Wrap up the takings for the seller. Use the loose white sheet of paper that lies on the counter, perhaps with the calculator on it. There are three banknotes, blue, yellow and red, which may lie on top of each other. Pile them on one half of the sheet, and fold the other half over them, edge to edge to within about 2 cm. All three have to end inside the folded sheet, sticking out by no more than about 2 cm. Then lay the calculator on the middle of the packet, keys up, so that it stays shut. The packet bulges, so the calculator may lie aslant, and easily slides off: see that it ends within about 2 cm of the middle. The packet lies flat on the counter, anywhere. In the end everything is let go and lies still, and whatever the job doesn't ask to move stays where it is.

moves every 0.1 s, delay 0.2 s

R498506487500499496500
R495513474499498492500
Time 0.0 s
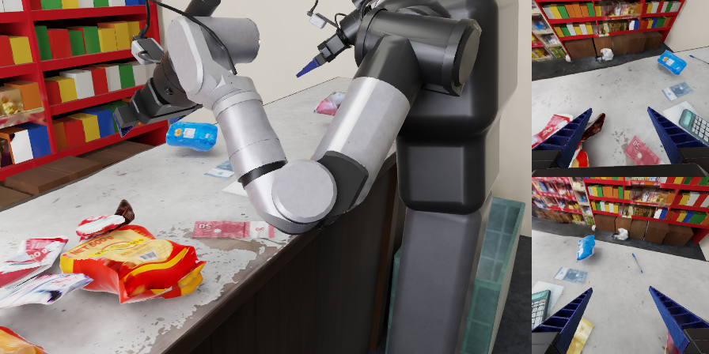C523 R525563599422558521526499597104e620564574 L443566469448559562574496567103e510567392

R493514468499496490500
R493514469500496490500e494478517
R493514469500496490500e494474518
R494516468500496490500
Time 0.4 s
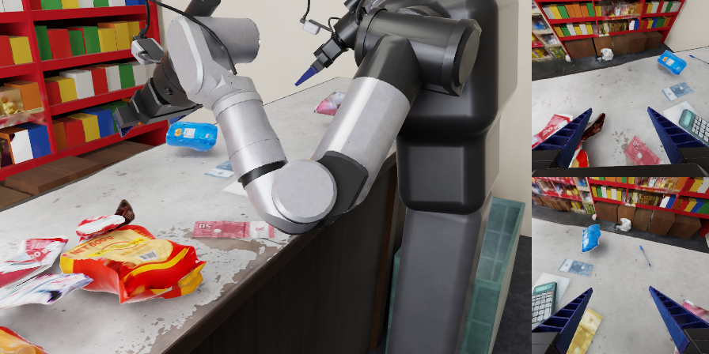C523 R522569588429568518523499597104e616560577 L443566469448559562574496567103e510567392

R493515468499496490500
R493514469499496490500e478479512
R493514469499497490500e478476512
R495515470500497490500
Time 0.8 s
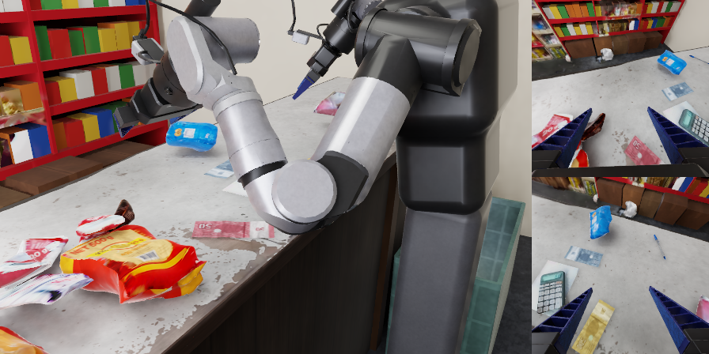C523 R519575575439578513518498598104e609553581 L443566469448559562574496567103e510567392

R494515469500496490500
R493515469499496490500e468487501
R493515469499497490500e469483501
R494515471500497490500
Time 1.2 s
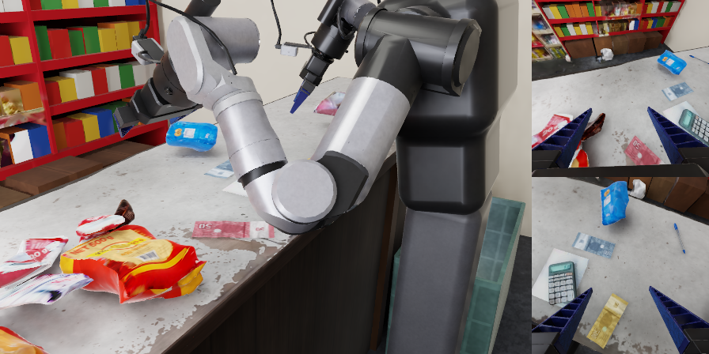C523 R517582562451587509513497599104e596548583 L443566469448559562574496567103e510567392

R494515469499496490500
R494514469499497490500
R495514470499497490500e468486491
R494515470499497490500e470482491
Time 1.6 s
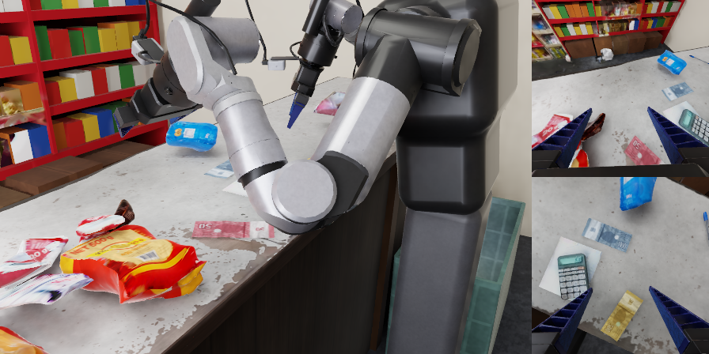C523 R514588549463593506509497600104e583545580 L443566469448559562574496567103e510567392

R494515473500497490500
R494515470499497490500
R495515470499498490500
R494514470499498490500e471486481
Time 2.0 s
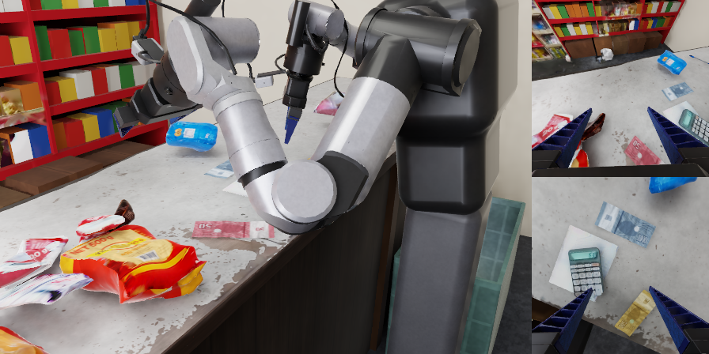C523 R512594536477597503504498600104e570541574 L443566469448559562574496567103e510567392

R495513473500497491500e474482483
R494510481501498493500
R497510482500498493500
R498505491500499496500
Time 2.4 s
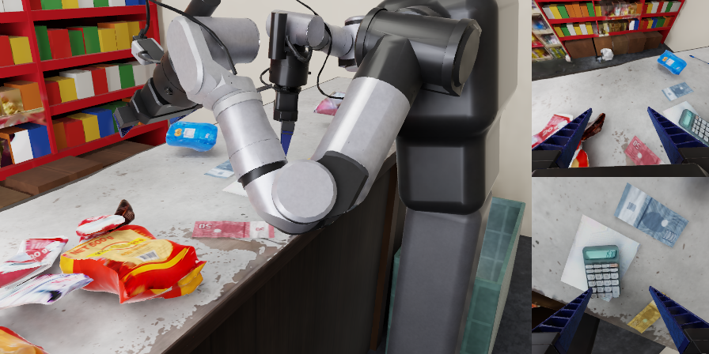C523 R510599525490599501500499600104e559538567 L443566469448559562574496567103e510567392

R498504492500500497500e493483497
R498505491500499497500e491479497
R497504494501499498500
R499504494
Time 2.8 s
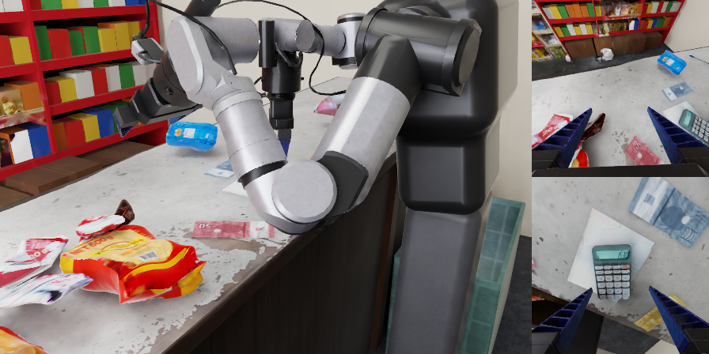C523 R509602520495600501499499600104e555536563 L443566469448559562574496567103e510567392

R499503494499499498500
R499502495e494487496
R499502495500500498500e494484496
R498502498
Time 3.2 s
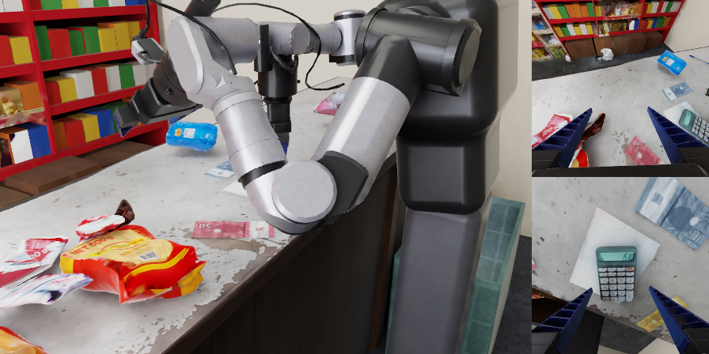C523 R509603517498600499498501600104e552533560 L443566469448559562574496567103e510567392

R498503496500500498500
R499501497
Re498493499
Re499493500
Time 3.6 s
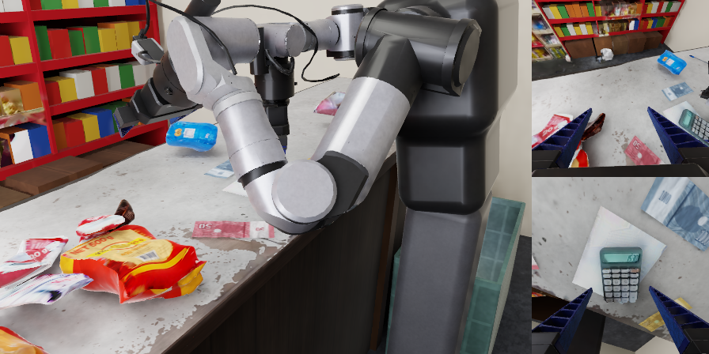C523 R508604516500600500498500600104e551530559 L443566469448559562574496567103e510567392

hold
hold
hold
R501511501500501500500
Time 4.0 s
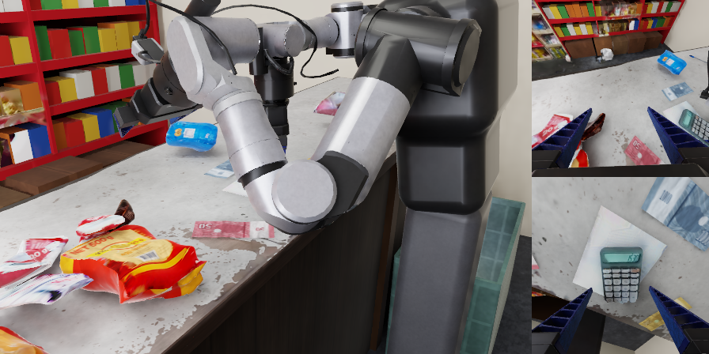C523 R508604516500600500498500600104e551530559 L443566469448559562574496567103e510567392

R502521501500503500500
R504522501
R502516500
R500513500
R500513499
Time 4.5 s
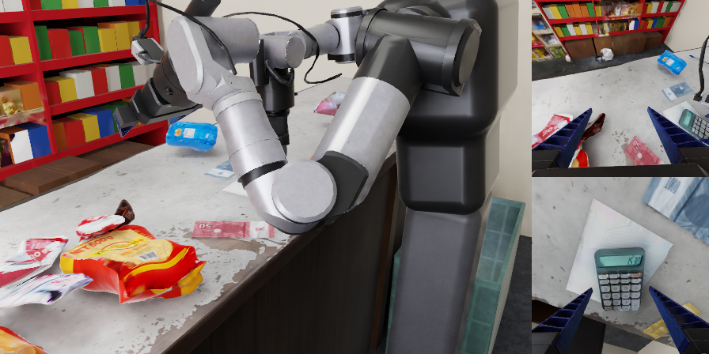C523 R508611516500600500501500600104e551532559 L443566469448559562574496567103e510567392

R500508499500500500462
R501503500500500500462
R500501500500500500476
R500501500500500500483
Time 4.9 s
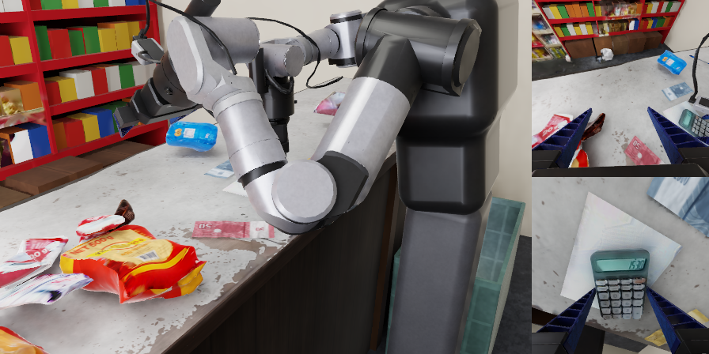C523 R508614516500600500501500600084e551534558 L443566469448559562574496567103e510567392

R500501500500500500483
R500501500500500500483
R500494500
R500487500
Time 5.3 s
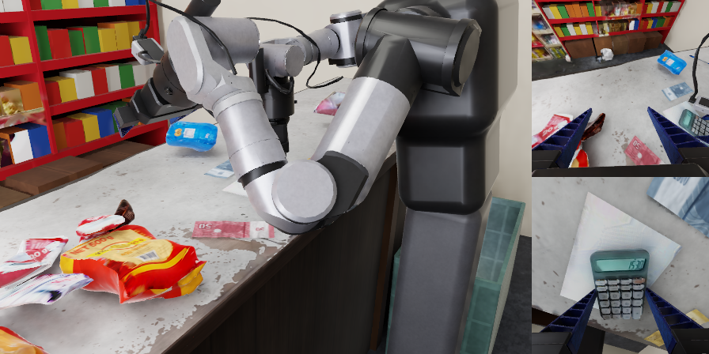C523 R508614516500600500501500600084e551534559 L443566469448559562574496567103e510567392

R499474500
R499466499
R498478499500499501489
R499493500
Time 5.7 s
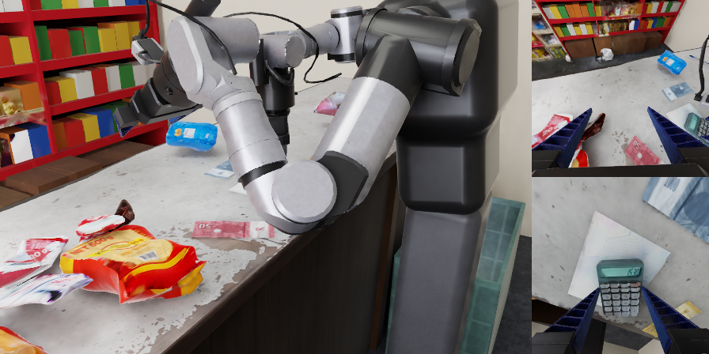C523 R509606516501600500501500600068e551531559 L443566469448559562574496567103e510567392

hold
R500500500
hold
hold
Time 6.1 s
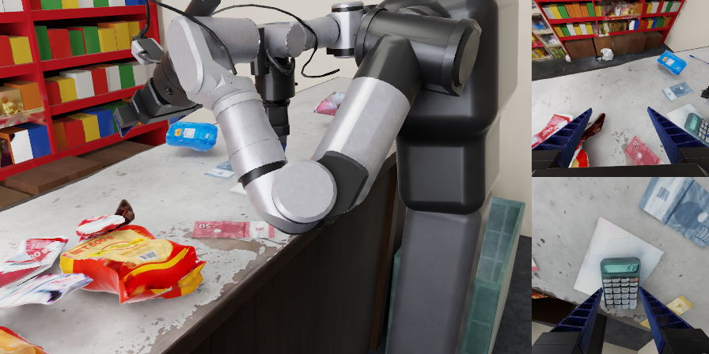C523 R508604516500600500500500600067e551529560 L443566469448559562574496567103e510567392

hold
R507504500500500500521
R515508500500501500521
R516514501500501500527
R513517500500500500517
R508516500500500500509
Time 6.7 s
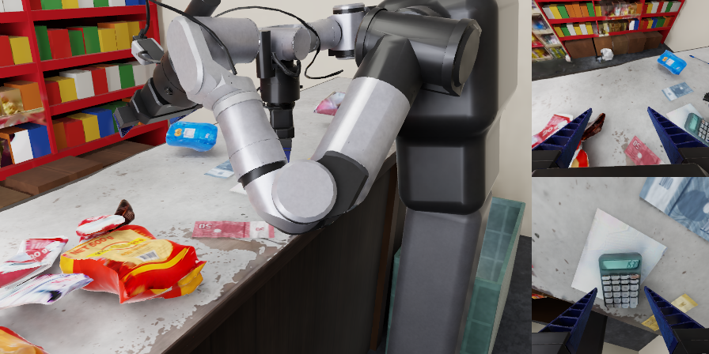C523 R513607516500600500501500600094e553531561 L443566469448559562574496567103e510567392

R503514500
R500513500e499502498
R500513500e499502498
R500507501501500499463
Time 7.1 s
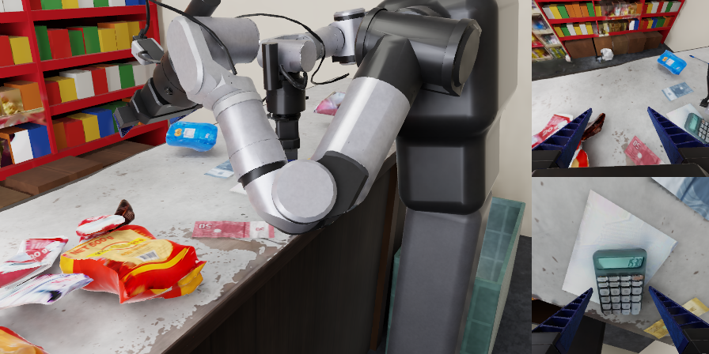C523 R514613516499600500501500600102e554533562 L443566469448559562574496567103e510567392

R500502500500500499463
R501501500500500500477
R501501500500500500483
R501501500500500500483
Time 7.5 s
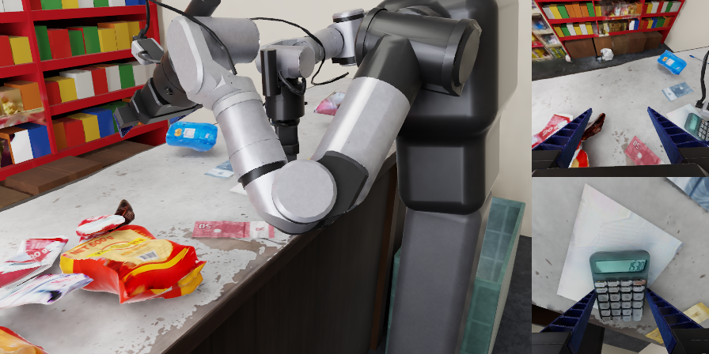C523 R514615516500600500501500600084e554534562 L443566469448559562574496567103e510567392

R500501500500500500483
R500494500
R500487500
R499474500
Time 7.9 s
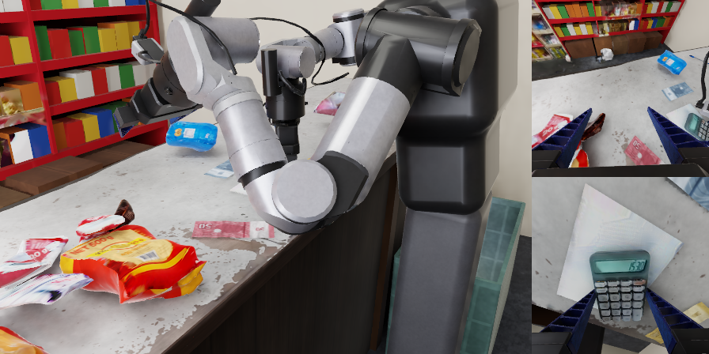C523 R515615516500600500501500600084e554532562 L443566469448559562574496567103e510567392

R498466499
R497477499
R498492500
hold
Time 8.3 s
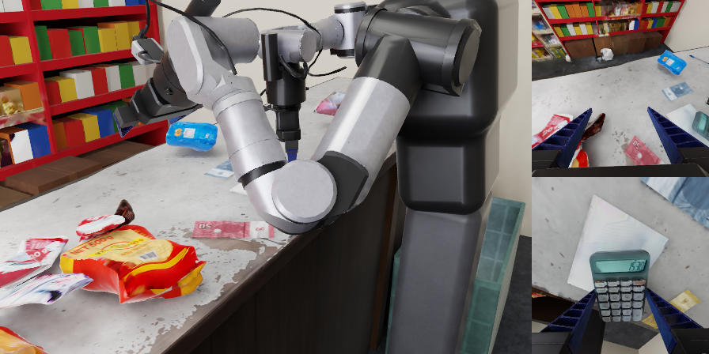C523 R514605516500600500501500600084e553529563 L443566469448559562574496567103e510567392

hold
hold
hold
hold
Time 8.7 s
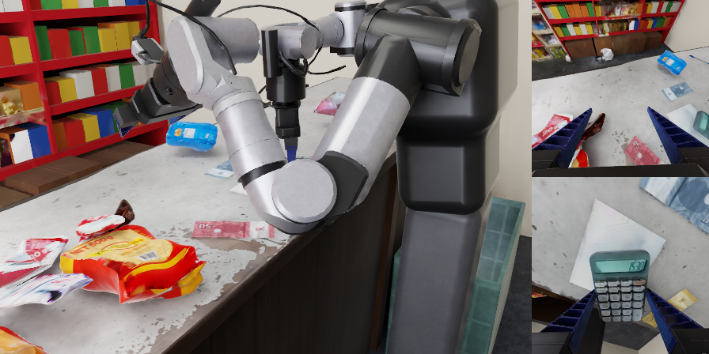C523 R515605516500600500501500600084e554528564 L443566469448559562574496567103e510567392

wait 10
R498500513500505500490
R496501527500510500490
R494502534500512500490
R495502532500512500490
R495501532500512500490
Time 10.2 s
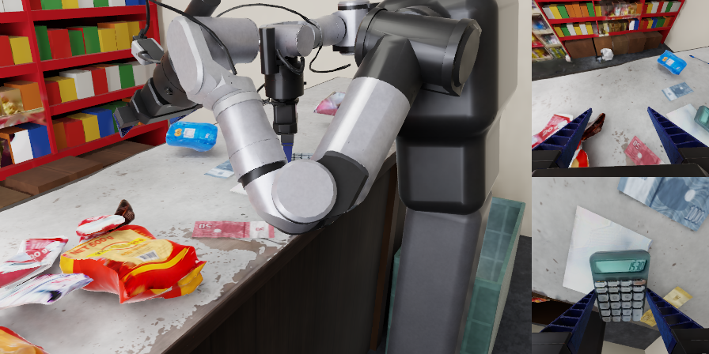C523 R513605526500600500512500599084e557528567 L443566469448559562574496567103e510567392

R495501532499512500490
R494502532499512500490
R495502533500512500490
R495502533500512500490
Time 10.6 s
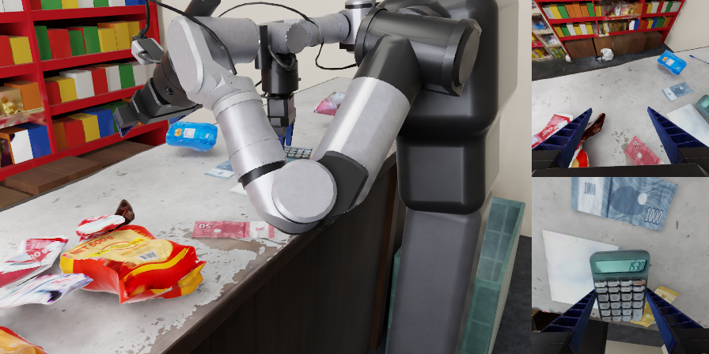C523 R511605539500600500529500596084e562527572 L443566469448559562574496567103e510567392

R494502532500512500490
R494502532500512500490
R495501533500512500490
R495501534500512500490
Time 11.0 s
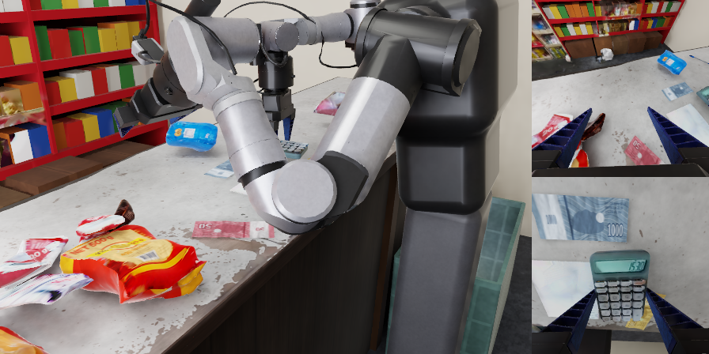C523 R509605553500600500545500589084e565527575 L443566469448559562574496567103e510567392

R494502533500512500490
R495505531500511500490
R496508527499509500490
R497507519499506500490
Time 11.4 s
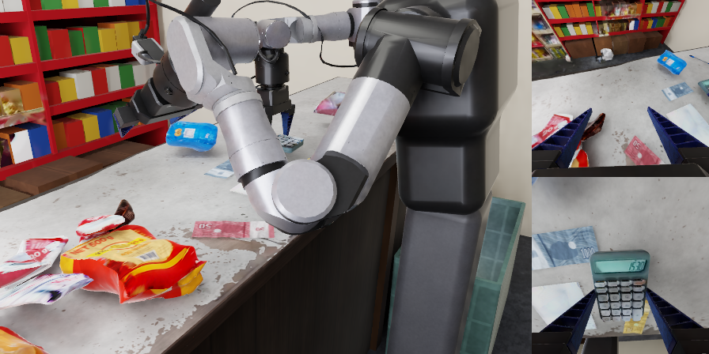C523 R507606566500600501559499581084e566527576 L443566469448559562574496567103e510567392

R498509512500503500490
R498511509
R499512508500501500490
R500511507
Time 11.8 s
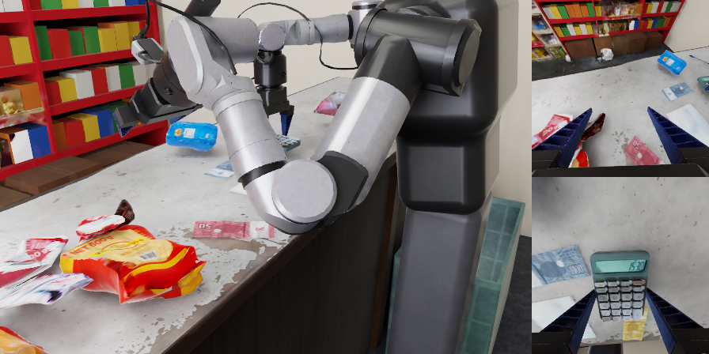C523 R506609572500600500564500577084e566529575 L443566469448559562574496567103e510567392

R500509506
R500507505
R500506504501501500490
R501506502
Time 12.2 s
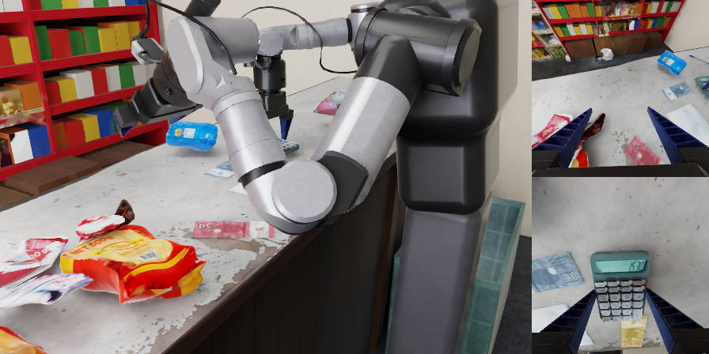C523 R506612574500600499564501577084e566530575 L443566469448559562574496567103e510567392

R501507501
R501508501
R501507501
R501504501
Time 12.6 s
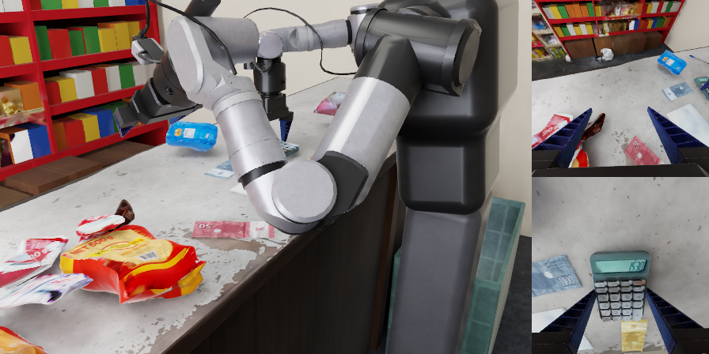C523 R506614575500600500565500576084e566531575 L443566469448559562574496567103e510567392

R500502501
hold
hold
hold
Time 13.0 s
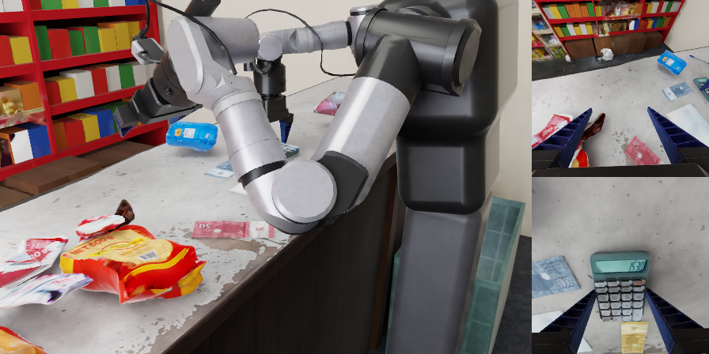C523 R506615575500600500565500576084e566531575 L443566469448559562574496567103e510567392

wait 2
R500500500500500500517
R500500500500500500517
R500500500500500500512
hold
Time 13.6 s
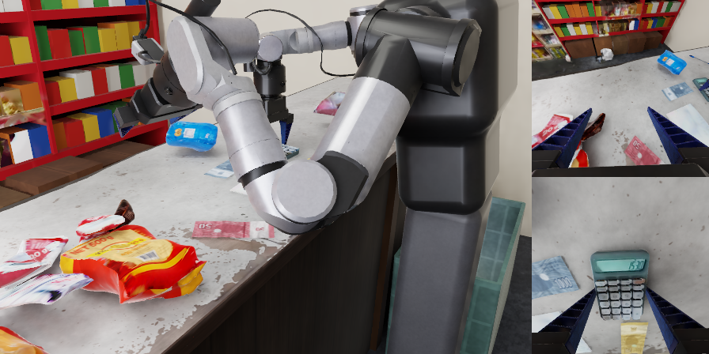C523 R506615575500600500565500576099e566531574 L443566469448559562574496567103e510567392

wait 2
R500488500
R500476500
R509473493
R519478486
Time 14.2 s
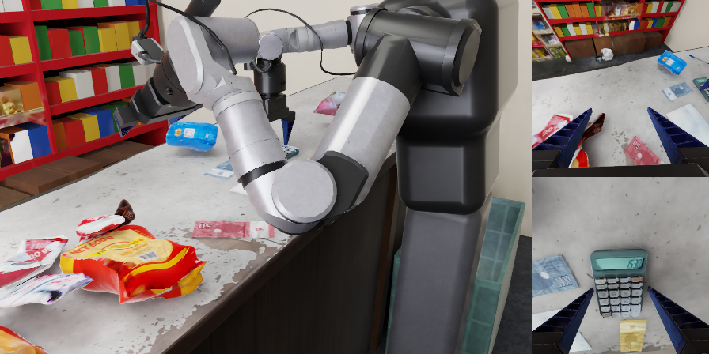C523 R507611575500600501565499576099e567530576 L443566469448559562574496567103e510567392

R526485482
R528489481
R530494480
R530497480
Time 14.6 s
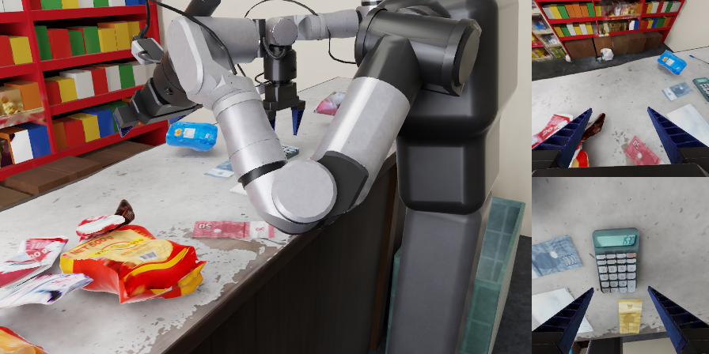C523 R516604569500600501566500575099e575525581 L443566469448559562574496567103e510567392

R529499480499500500493
R529499480499500500493
R530499480500499500493
R530499480
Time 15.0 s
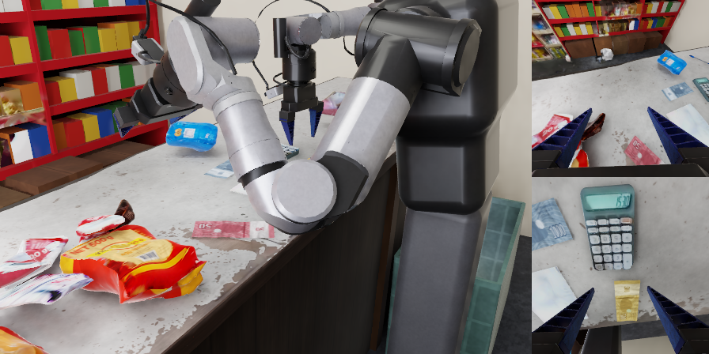C523 R528603562500600500566500575094e584524585 L443566469448559562574496567103e510567392

R517499489
R514501491e510505503
R516502489e511505503
R519502488
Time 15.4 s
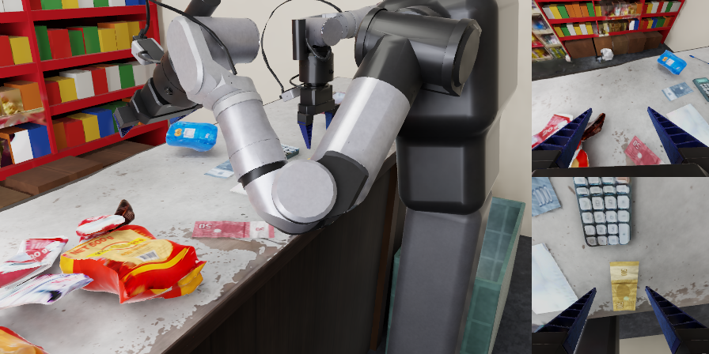C523 R537603556500600501566500575091e589523587 L443566469448559562574496567103e510567392

R510500494
R506503496
R506506496
R507507496
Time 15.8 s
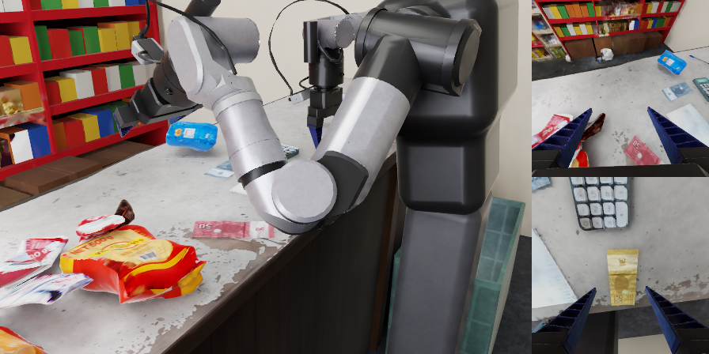C523 R542605553500600501565500576091e592524588 L443566469448559562574496567103e510567392

R507506497
R505505497
R505504498
R504504498
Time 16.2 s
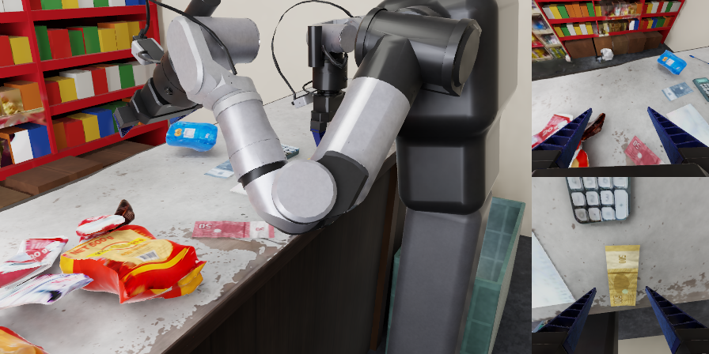C523 R544607551500600500565500576091e593525588 L443566469448559562574496567103e510567392

R504504498
R504504497
R503502498
R502501499
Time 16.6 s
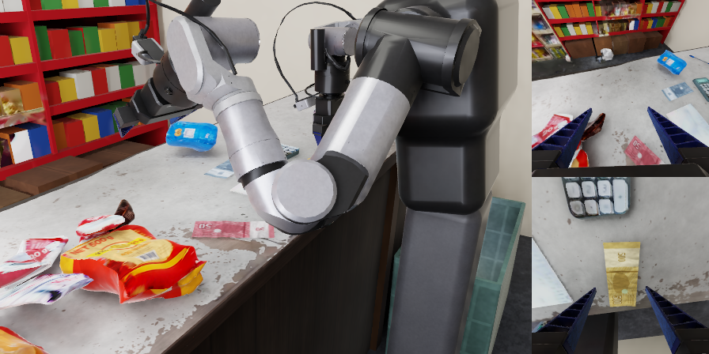C523 R545609550500600501565500576091e594526588 L443566469448559562574496567103e510567392

hold
hold
R502508501
R503517502
R504516501
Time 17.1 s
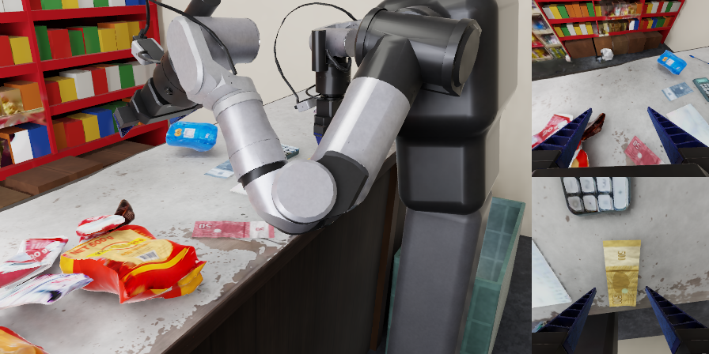C523 R545610550499600501565500576091e594527588 L443566469448559562574496567103e510567392

R502511500
R500507500
R500505500
R500504500
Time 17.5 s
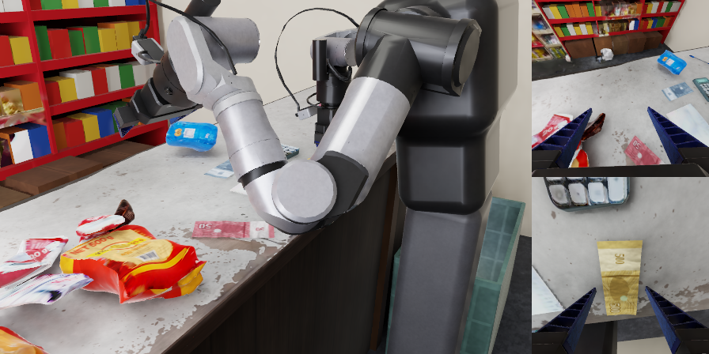C523 R546615550500600501565500576091e594529588 L443566469448559562574496567103e510567392

R500503500
R501503500499501500460
R501502500500501500460
R501502499500500499469
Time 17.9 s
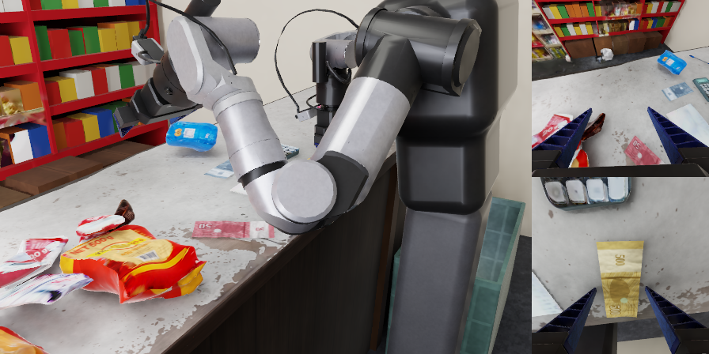C523 R546616551500600500566500576077e594529588 L443566469448559562574496567103e510567392

R501501498500500500481
R501501499499500500481
R502501499499500499481
R502495500
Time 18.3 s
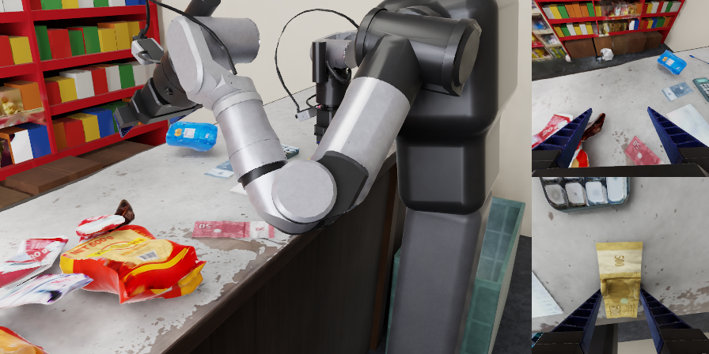C523 R546616551499600500565500576065e595529588 L443566469448559562574496567103e510567392

R502489500
R499477501
R498470500
R498480500
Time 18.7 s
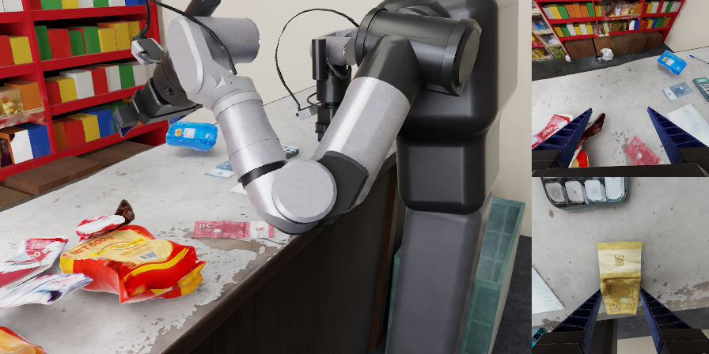C523 R547612550501600499566500575065e595527588 L443566469448559562574496567103e510567392

R498493500
hold
hold
hold
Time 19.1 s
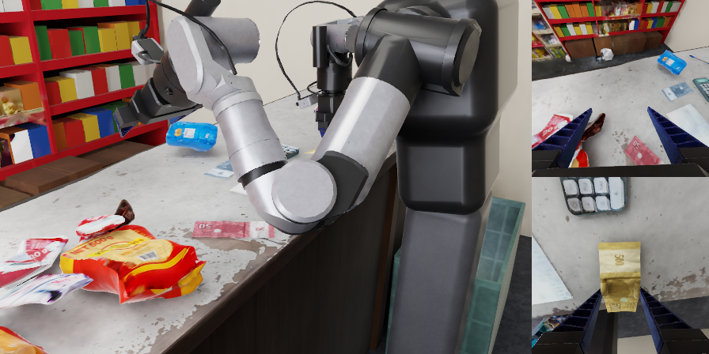C523 R547607550501600500566500575065e594525588 L443566469448559562574496567103e510567392

R490499495500508500490
R480499489500516501490
R476498486500517501490
R476498487501517500490
R476499487501518500490
R476499487500518500490
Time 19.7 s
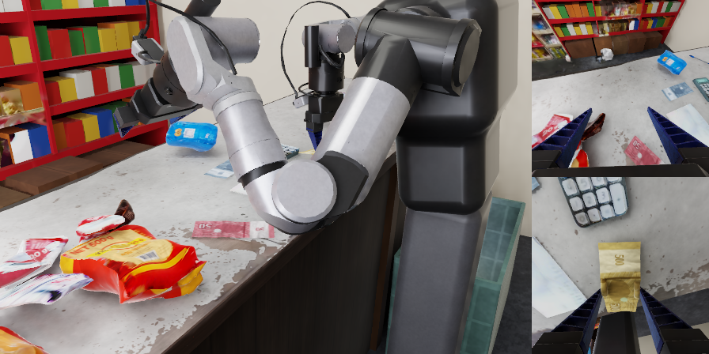C523 R538606545500600500583500556065e587527586 L443566469448559562574496567103e510567392

R477499488500517500490
R477499488500517500490
R477499487500518500490
R477500487500518500490
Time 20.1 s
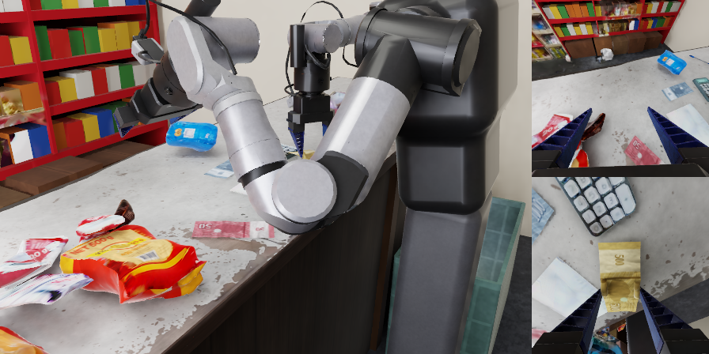C523 R528606540500600500595500532065e577529582 L443566469448559562574496567103e510567392

R477500488501518500490
R477499488501518500490
R477499487500517500490
R477500488500517500490
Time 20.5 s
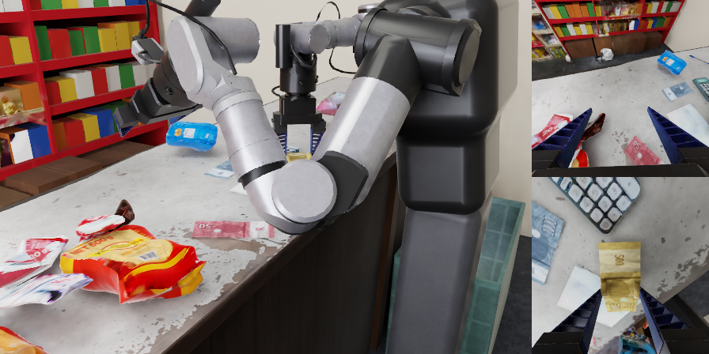C523 R518605534500600500600500505065e569531577 L443566469448559562574496567103e510567392

R477499488501518500490
R477499488501518500490
R476499488500517500490
R477500488500518500490
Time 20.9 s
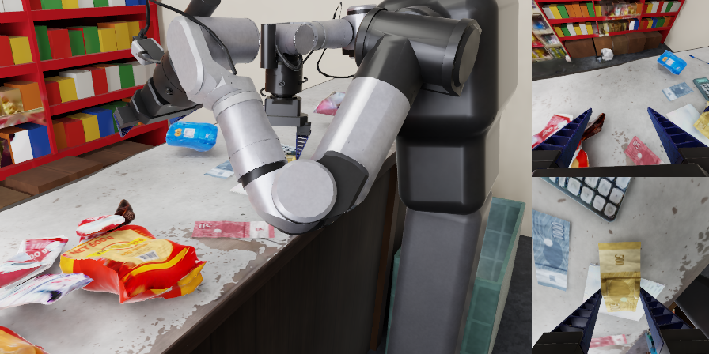C523 R509605528500600500598500478065e561531571 L443566469448559562574496567103e510567392

R476503487500517500490
R478505488500514500490
R486505493501509500490
R491508497501504500490
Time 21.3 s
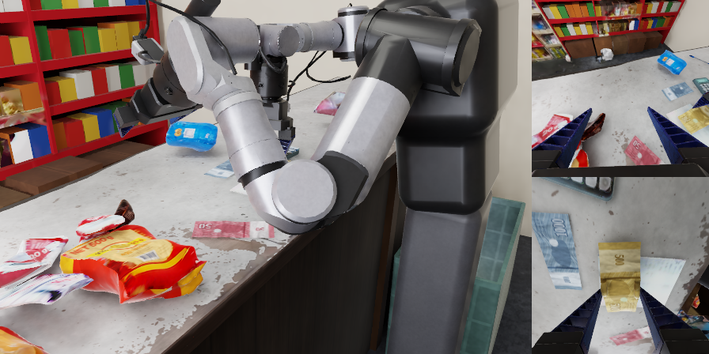C523 R499606523500600499589499455065e555532564 L443566469448559562574496567103e510567392

R493511497
R495512497500502500490
R496510498
R497508499
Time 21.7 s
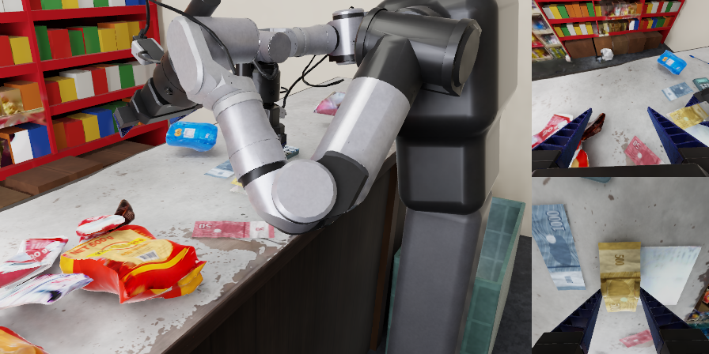C523 R496609521500600500587500451065e552534560 L443566469448559562574496567103e510567392

R497507499
R498506499
R499506500
R500506501
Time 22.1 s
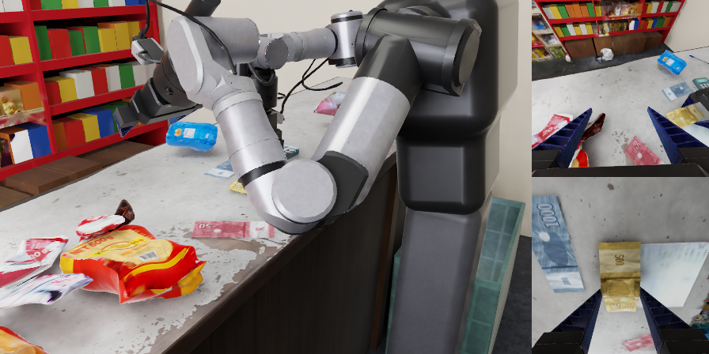C523 R495612520500600500587500451065e551535558 L443566469448559562574496567103e510567392

R501507501
R500506500
R500503500
hold
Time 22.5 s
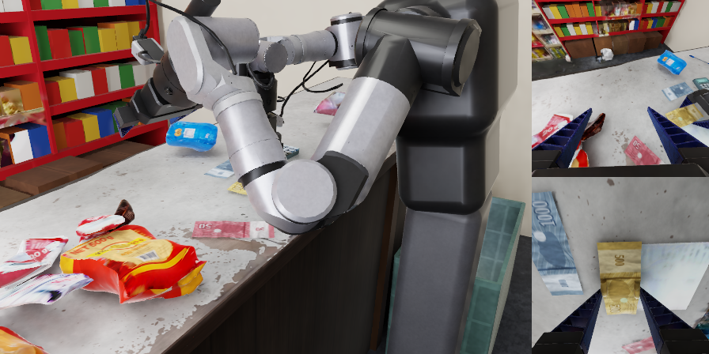C523 R494614520500600500587500451065e551536558 L443566469448559562574496567103e510567392

hold
hold
R500501501500500500516 L509508498497495495500
R500501501500500500516 L517516496495491489500
R500493500500500500513 L522518497493491488500
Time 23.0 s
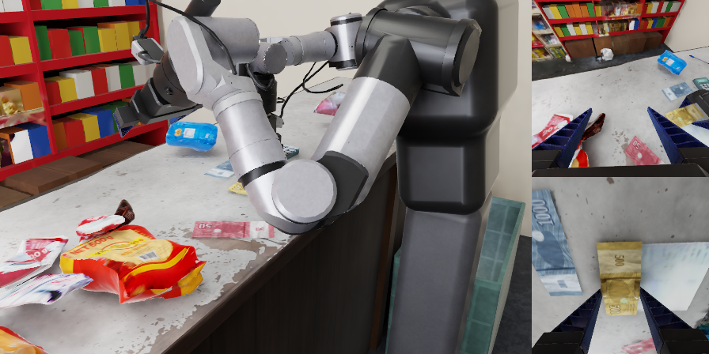C523 R494614520500600500587500451067e551536558 L444568468448562559571494570103e509566392

R500485500 L521518496493490488500e489480490
R502482511500492501500 L521518496493490488494e488475487
R504484522500484501500 L521520494493490488494
R505486528500482500500 L522520496493491488495
